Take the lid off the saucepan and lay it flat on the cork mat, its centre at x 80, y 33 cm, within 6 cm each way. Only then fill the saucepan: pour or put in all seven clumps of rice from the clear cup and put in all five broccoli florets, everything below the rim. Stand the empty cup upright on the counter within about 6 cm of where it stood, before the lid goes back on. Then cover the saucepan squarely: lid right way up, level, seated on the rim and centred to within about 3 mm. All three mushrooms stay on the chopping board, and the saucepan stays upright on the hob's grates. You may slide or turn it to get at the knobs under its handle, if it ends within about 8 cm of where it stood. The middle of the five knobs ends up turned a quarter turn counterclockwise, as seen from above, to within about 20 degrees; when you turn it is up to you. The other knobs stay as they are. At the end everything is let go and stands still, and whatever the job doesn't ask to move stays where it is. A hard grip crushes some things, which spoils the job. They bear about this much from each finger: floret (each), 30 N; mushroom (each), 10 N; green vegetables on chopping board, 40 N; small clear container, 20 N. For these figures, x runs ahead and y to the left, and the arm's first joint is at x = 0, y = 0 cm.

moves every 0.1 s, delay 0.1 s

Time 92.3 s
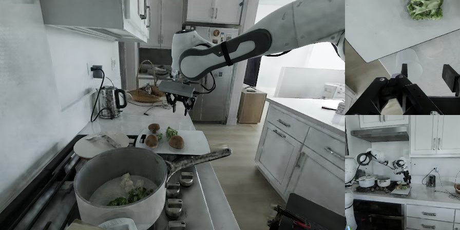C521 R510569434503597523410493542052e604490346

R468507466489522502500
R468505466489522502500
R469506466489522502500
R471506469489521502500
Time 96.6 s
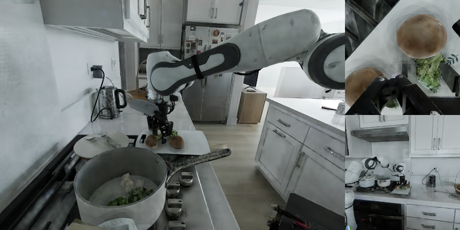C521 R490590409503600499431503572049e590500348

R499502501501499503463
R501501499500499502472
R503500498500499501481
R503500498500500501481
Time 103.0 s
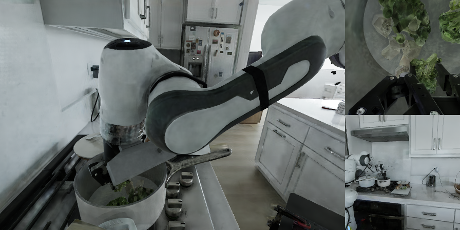C521 R469585339485597520423501436031e595491327

R496511503503500504490
R496511502503500504490
R497512502503500504490
R497513502503500503490
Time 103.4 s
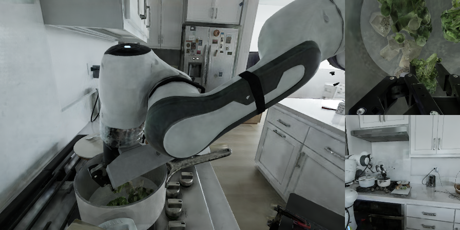C521 R468586339484597520424501435031e595491327

R498514502503500503490
R499514501502500503490
R499514501502500503490
R500513500502500502516
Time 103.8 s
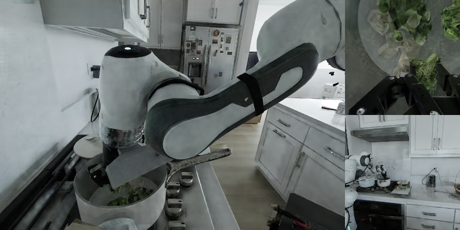C521 R467586340483596520424500435031e594491327

R501512500503500502516
R502512500503500502516
R502512500502500502509
R502510498
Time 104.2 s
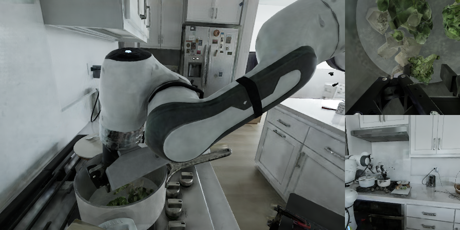C521 R466587340482596522424500435047e594492327

R503509497
R503509497
R503509497
R503509497
R503509497
R503509497
R503509497
R503509497
R503509497
R503509497
R503509497
R503509497
R503509497
R503509497
R504509497
R504509497
R504509497
R504509497
R504509497
R506485494496501496500
R509461490491501492500
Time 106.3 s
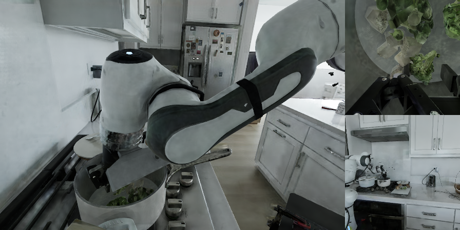C521 R466587340482596522424500435047e594492327

R512437488486500488500
R511417486483499487500
R507431489486497491525
R511440503488497492525
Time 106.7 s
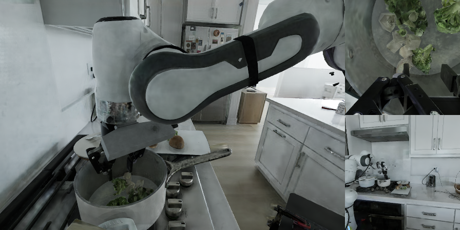C521 R470571339493599510422501438049e594492329

R518450516488497492523
R521465528491497493514
R520476535493497496505
R519487536495497498500
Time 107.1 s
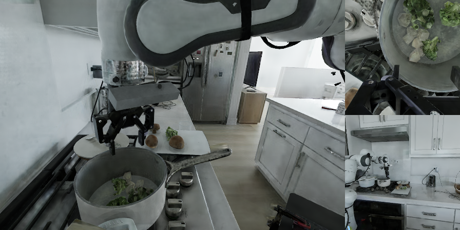C521 R475561348500600503422502438072e595491331

R521492535496497499500
R524493534497497499500
R526493534498497500500
R528492534498498500500
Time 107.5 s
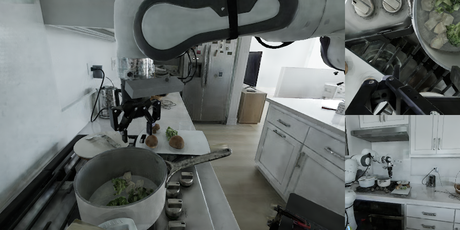C521 R479562362501600502422502438072e597491335

R528492534498498501500
R527492534498498501500
R525493534498497502500
R524494534498497503500
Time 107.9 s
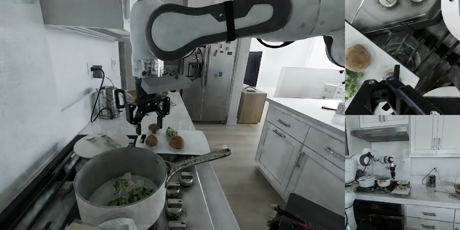C521 R487562375503600502421504438072e599490338

R522495535498497503500
R521496535498498503500
R520498535498498503500
R519499535498498503500
